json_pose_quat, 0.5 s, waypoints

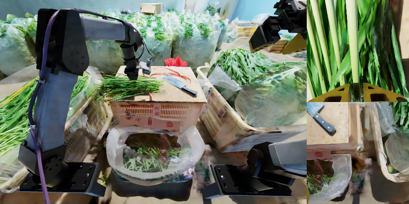R 270 -346 695, 47 1 -88, -1 -100 -2, 93. L 454 116 473, 16 -7 -99, -99 -2 -16, 7. Camera -78 6 801, 72 0 -69, 1 -100 1
{"right": {"position": [0.270, -0.346, 0.695], "rotation": [0.006, -0.970, 0.005, -0.244], "gripper": 0.093}, "left": {"position": [0.454, 0.116, 0.473], "rotation": [0.031, -0.711, 0.698, -0.080], "gripper": 0.007}}

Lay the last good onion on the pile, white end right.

{"left": {"position": [0.458, 0.107, 0.454], "rotation": [0.029, -0.708, 0.701, -0.079], "gripper": 0.022}}
